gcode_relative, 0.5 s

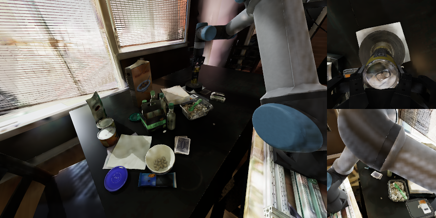R 590 -472 188, 0 0 -100, -45 -89 0, 50. Camera 248 432 463, 50 -63 -59, -80 -60 -4

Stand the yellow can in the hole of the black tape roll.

G91 G1 X-0.1 Y0.5 Z-24.8 A0.0 B0.0 C0.0 S16.1
